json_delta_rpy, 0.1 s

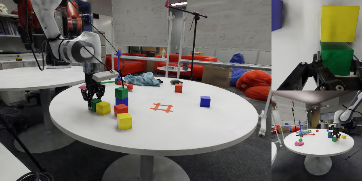R 538 40 28, 1 0 -100, -100 0 -1, 50. Camera 26 -580 333, 78 56 -28, 59 -81 1

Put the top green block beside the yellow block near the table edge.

{"arm": {"position": {"x": -0.2, "y": 0.1, "z": 0.8}, "grip": 0.20}}
